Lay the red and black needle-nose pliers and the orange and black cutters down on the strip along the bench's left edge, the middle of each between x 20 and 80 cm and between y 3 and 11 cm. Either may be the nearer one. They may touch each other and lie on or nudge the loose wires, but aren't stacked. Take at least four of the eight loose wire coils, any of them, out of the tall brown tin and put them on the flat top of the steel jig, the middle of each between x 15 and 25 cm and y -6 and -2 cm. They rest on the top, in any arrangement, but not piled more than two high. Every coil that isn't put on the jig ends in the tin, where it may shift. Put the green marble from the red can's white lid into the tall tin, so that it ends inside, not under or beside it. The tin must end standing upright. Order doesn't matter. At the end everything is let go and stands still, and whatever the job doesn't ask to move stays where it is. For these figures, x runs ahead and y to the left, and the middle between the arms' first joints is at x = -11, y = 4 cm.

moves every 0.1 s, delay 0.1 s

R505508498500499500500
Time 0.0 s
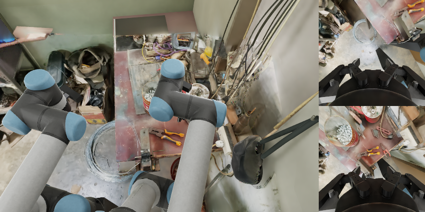C559 R512702359501600497583498445085 L408703348501600496583497444085

R511517497500498500500
R523534493500492500500
R530545490500488500500
R537555486501481501484
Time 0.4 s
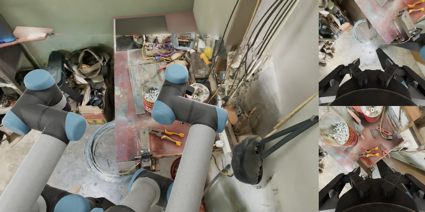C559 R519711357501600498588498452085 L408703348501600496583497444085

R539558486501477501484
R541561486501474501478
R540561486500474501492
R535561487500478501493
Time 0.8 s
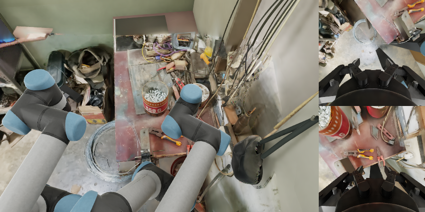C559 R531729354501600499597499476066 L408703348501600496583497444085

R530560489500481501500
R518551493500488501500
R509541495500493501500
R501522497
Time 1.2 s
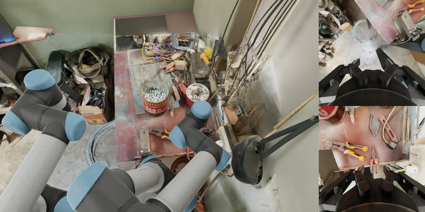C559 R541748351501600500600499497062 L408703348501600496583497444085

R499511497
R499502498
R499502499
R499502499
R499501499
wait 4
R500510500
R501520500
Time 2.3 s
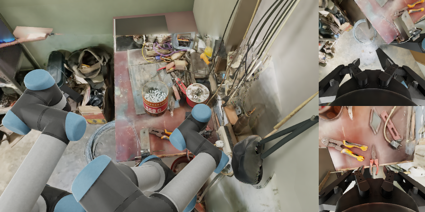C559 R542753350500600500600500498062 L408703348501600496583497444085

R502536499
R503544499
R502540499
R501531500
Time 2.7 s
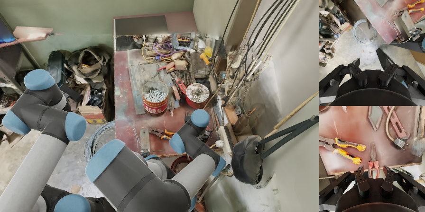C559 R542767350500600500600500498062 L408703348501600496583497444085

R500517500
R499513500
R500505500
R500503500
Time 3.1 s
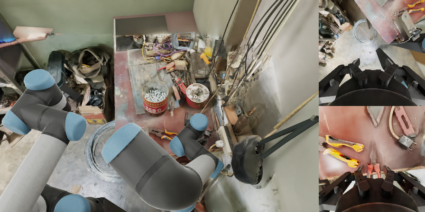C559 R542771350500600500600500498062 L408703348501600496583497444085

R500500500500499500460
R500499500500499500460
R500498500500499500460
R500498500500500500460
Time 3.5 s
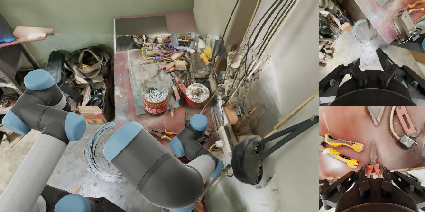C559 R542772350500600500600500499045 L408703348501600496583497444085

R500498500500500500460
R501499501500500500460
R501499501500500499460
R501499502
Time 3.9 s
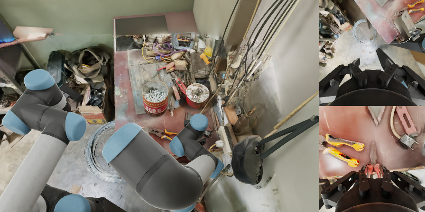C559 R542772350499600499600501499043 L408703348501600496583497444085

R501498501
hold
hold
hold
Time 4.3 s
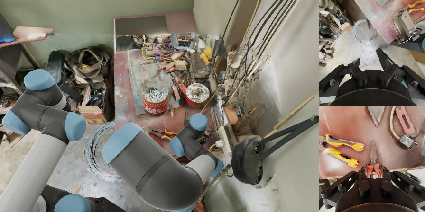C559 R542771350500600500600500499043 L408703348501600496583497444085

hold
R500489500
R500478500
R492458504
R483446506
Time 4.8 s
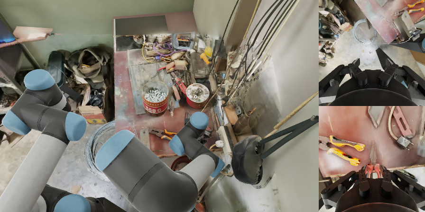C559 R542766350500600499600500499043 L408703348501600496583497444085

R465442512
R454446514
R441457517
R436462516501499500490
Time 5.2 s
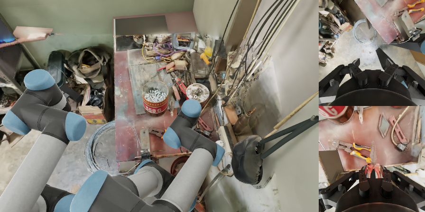C559 R529747354500600499600500499043 L408703348501600496583497444085

R430472516
R429477515
R426486513
R426491511500499500490
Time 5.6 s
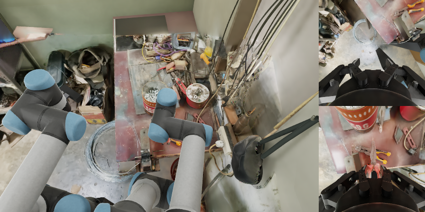C559 R502736360500600501600500500044 L408703348501600496583497444085

R424501508
R425507507
R427519504
R430526503499499500490
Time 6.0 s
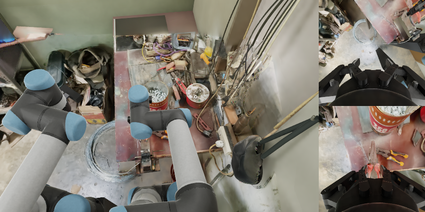C559 R478737362500600501600500500044 L408703348501600496583497444085

R438542499
R445551498
R462559496
R474561496
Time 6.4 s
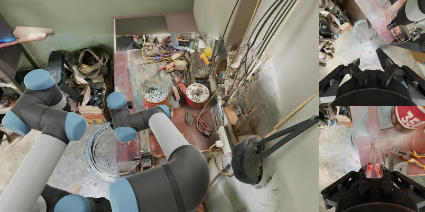C559 R456752363500600500600500501044 L408703348501600496583497444085

R489550496
R495539497
R500522498
R500516498
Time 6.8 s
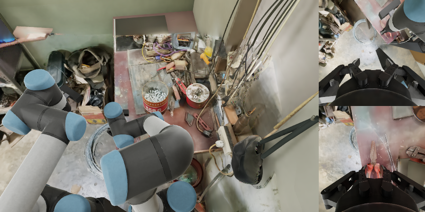C559 R451768362500600500600500501044 L408703348501600496583497444085

R500507498
R500504498
R500502497
R500502497
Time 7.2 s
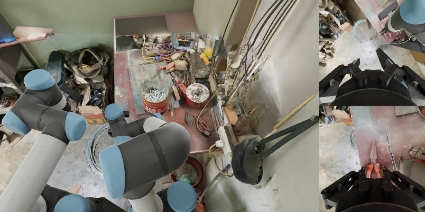C559 R451771362500600500600500501044 L408703348501600496583497444085

R500502497
R500502498
hold
hold
hold
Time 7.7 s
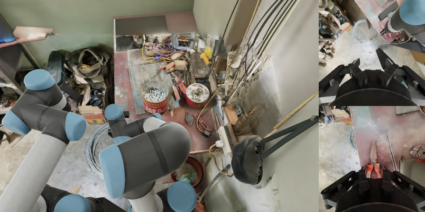C559 R451771362500600500600500501044 L408703348501600496583497444085

hold
R500500500500500500514
R500500500500500500510
R500500500500500500510
R500500500500500500506
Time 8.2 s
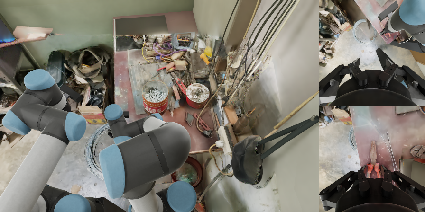C559 R451771362500600500600500501051 L408703348501600496583497444085

hold
hold
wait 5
R501488500500499500500
R501476500
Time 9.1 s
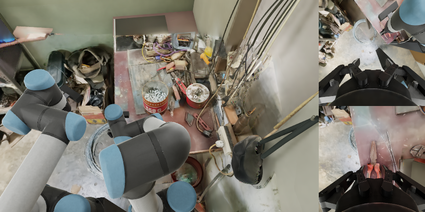C559 R451771361500600500600500501054 L408703348501600496583497444085

R507453502501488500500
R512439504501479500500
R528433507501466501508
R540439510500461501508
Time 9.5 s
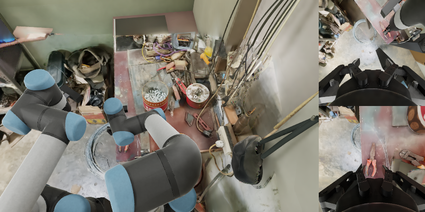C559 R454755361501600500598500519054 L408703348501600496583497444085

R555455512501456501508
R560467513501456500500
R567486513501457500500
R571496513500457500500
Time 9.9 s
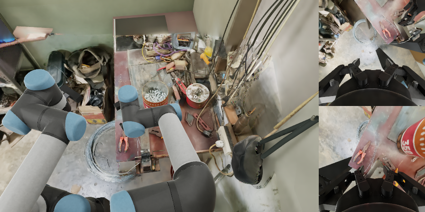C559 R473740365500600500575500566062 L408703348501600496583497444085

R570516512500462500500
R566528511501466500500
R544536507501479500500
R526534504500487500500
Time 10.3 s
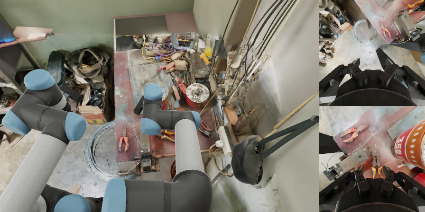C559 R496746369500600500537500593062 L408703348501600496583497444085

R507521501500496500500
R504509500
hold
hold
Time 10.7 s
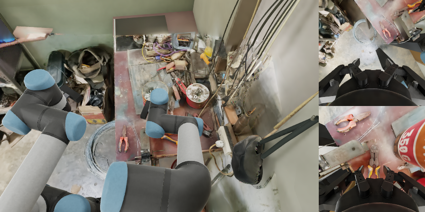C559 R500753370500600500530500595062 L408703348501600496583497444085

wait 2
R501509500
R502519500
R503534500499499500500
R504542500
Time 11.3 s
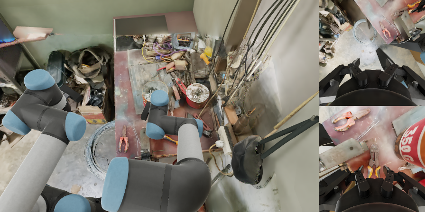C559 R501757370500600500530500595062 L408703348501600496583497444085

R503539500
R502530500
R501517500
R500512500
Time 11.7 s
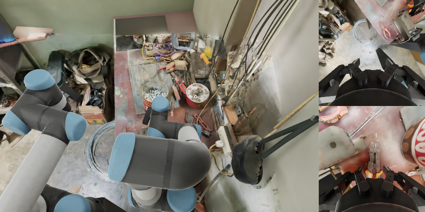C559 R502770370500600500529500596062 L408703348501600496583497444085

R500506500
R500504500
R501501500500499500460
R500500500500499500460
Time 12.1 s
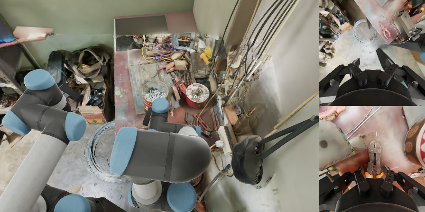C559 R502772370500600500529500596061 L408703348501600496583497444085

R500499500500500500460
R500498500500500500460
R500498500500500500460
R500498500500500500460
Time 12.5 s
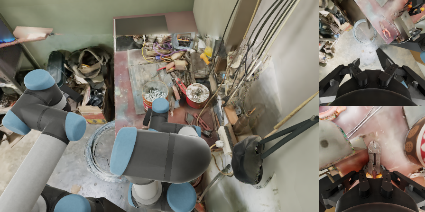C559 R502772370500600499529501596043 L408703348501600496583497444085

R500499501501500500460
hold
hold
hold
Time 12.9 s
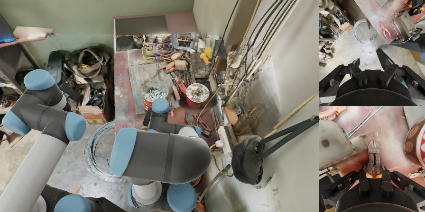C559 R502772370500600500529500596043 L408703348501600496583497444085

hold
R500488501
R500478501
R496457503500504500490
R491445505500508500490
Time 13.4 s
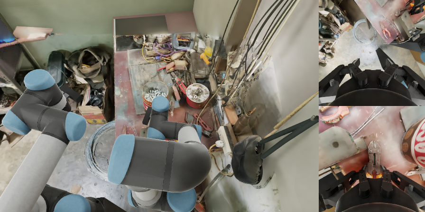C559 R501765370499600500530501595043 L408703348501600496583497444085

R476437513500514500490
R465440520500518499490
R452452531500522499490
R447462537501524500490
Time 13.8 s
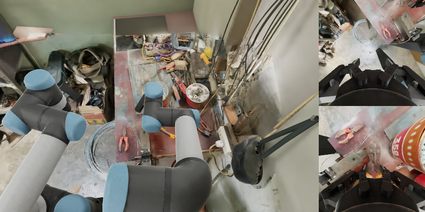C559 R493746375500600499546501589043 L408703348501600496583497444085

R444478544500525500490
R444486548500525500490
R447498553499525500490
R449504555500525500490
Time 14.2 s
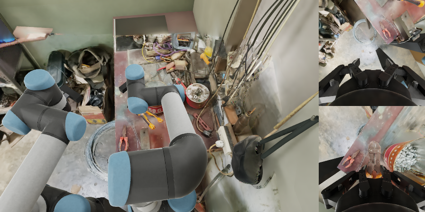C559 R471737393500600500574500567043 L408703348501600496583497444085

R453514558500523500490
R455518559500522500490
R460526560500520500490
R463530560499519500490
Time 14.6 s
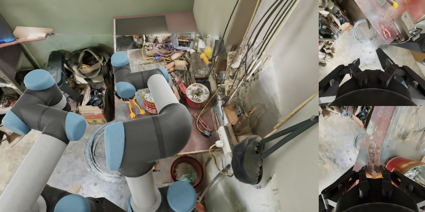C559 R455742414500600500590500544043 L408703348501600496583497444085

R468538558499516500490
R472543557499514500490
R479550546500511500490
R484553537500508499490
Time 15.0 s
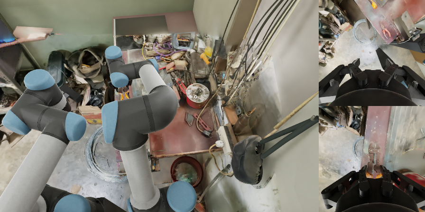C559 R445756435500600500597500526043 L408703348501600496583497444085

R491546519500504499490
R495537509
R498523500
R499517500
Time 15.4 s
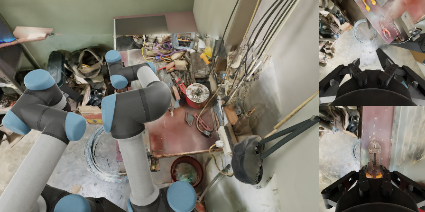C559 R443768440500600500597500523043 L408703348501600496583497444085

R499509499
R499507498
R499504498
R499504498
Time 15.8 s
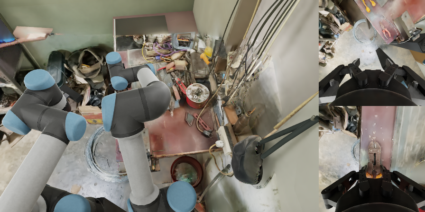C559 R443771440500600500597500523043 L408703348501600496583497444085

R499503499
R499503499
R500503499
hold
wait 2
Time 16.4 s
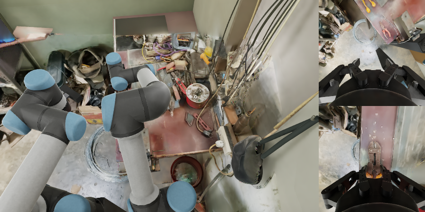C559 R443771440500600500597500523043 L408703348501600496583497444085

hold
R500500500500500500514
R500500500500500500511
R500500500500500500511
R500500500500500500506
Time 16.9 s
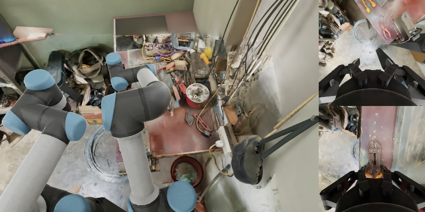C559 R443771440500600500597500523051 L408703348501600496583497444085

hold
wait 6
R500489500
R500478500
R505455498500501500500
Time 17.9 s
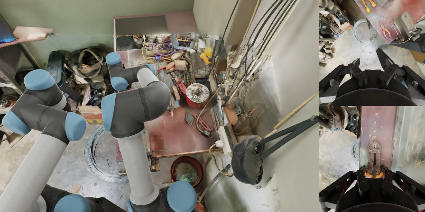C559 R443770439501600500597500523053 L408703348501600496583497444085

R509440496500502501500
R520428492500504501494
R528428489500504500494
R540433483501505500484
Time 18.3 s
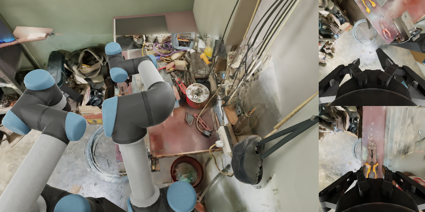C559 R447751437500600499598500520050 L408703348501600496583497444085

R547439479501505500489
R556450475500506500480
R560456473500506500490
R566471470500506500491
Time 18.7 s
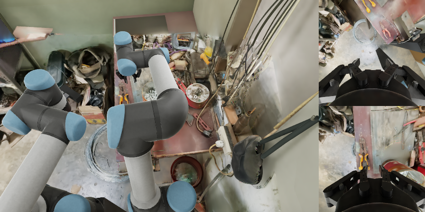C559 R464731430500600499599500514032 L408703348501600496583497444085

R568480468500505500500
R565501469499504500500
R561514470500503500500
R541526480
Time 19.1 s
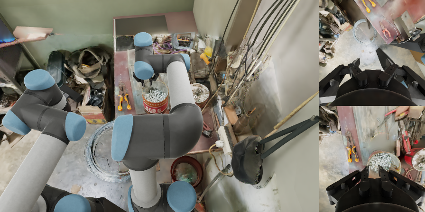C559 R489728417500600498600500508027 L408703348501600496583497444085

R525527488
R508517497
R505508498
hold
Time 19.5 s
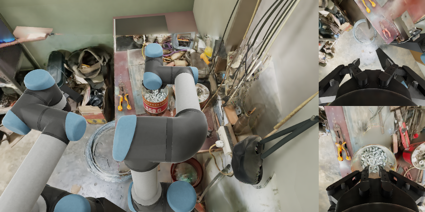C559 R495735415500600498600500507027 L408703348501600496583497444085

hold
R501509500500501500500
R502519499
R502534499
R502542499
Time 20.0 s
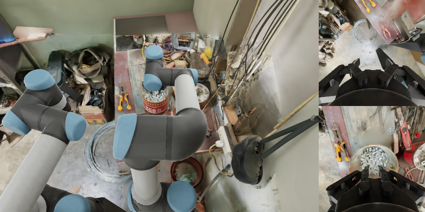C559 R495739414500600499600500507027 L408703348501600496583497444085

R501539499
R501530499
R501518499
R501513499
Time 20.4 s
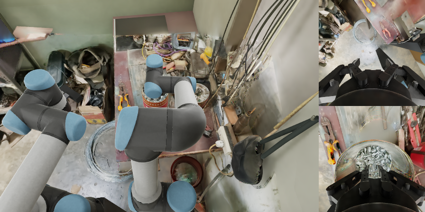C559 R495752414500600499600500507027 L408703348501600496583497444085

R501506500
R501503500
hold
hold
